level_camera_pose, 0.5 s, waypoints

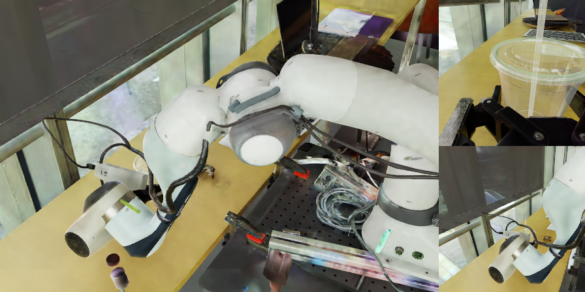R -174 876 974, 37 22 90, 93 -1 -37, 88. Camera 936, 0 62 78, 100 0 0
R456719493537522590593499463088

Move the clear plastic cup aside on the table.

R456719494537522590593499463081
